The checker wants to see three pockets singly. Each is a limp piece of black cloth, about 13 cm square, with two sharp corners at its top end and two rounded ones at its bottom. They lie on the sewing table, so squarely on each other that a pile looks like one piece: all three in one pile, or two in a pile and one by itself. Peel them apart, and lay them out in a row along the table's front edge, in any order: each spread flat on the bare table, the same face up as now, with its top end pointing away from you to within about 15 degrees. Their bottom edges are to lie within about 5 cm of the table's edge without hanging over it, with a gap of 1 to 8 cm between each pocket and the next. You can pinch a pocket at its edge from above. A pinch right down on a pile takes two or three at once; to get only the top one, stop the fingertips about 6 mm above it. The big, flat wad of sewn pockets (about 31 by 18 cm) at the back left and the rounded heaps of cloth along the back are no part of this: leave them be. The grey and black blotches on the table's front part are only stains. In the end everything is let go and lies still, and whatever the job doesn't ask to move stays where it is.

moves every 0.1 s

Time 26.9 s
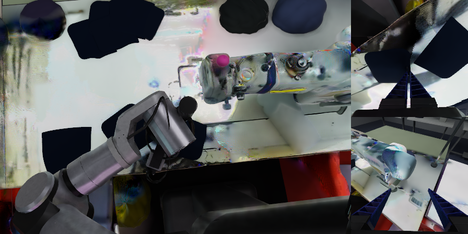C582 R674656293453556568580496559104e675580197 L505706268500600499405500532008e453635226

L501501494500490500493
L502501495501491500493
L501501494500492500493
L502501494500493499493
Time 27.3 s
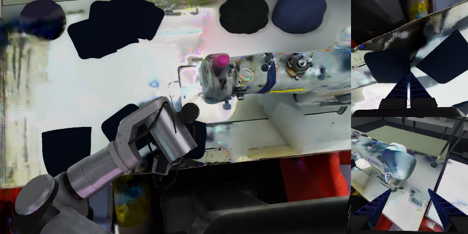C582 R674656293453556568580496559104e675580197 L505707266499600500402499519008e453635224

L502501496500493500493
L502501496500494500493
L502500497500495499493
L501500496500494499493
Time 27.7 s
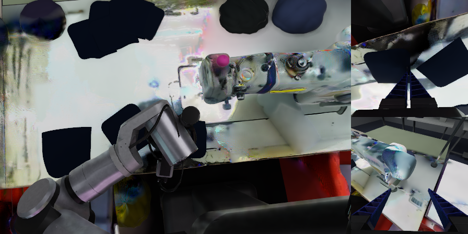C582 R674656293453556568580496559104e675580197 L505707264500600500400500510008e453637222

L502501496500494500494
L502501497500497500494
L502501497500497500494
L501501497500495500494e507509491
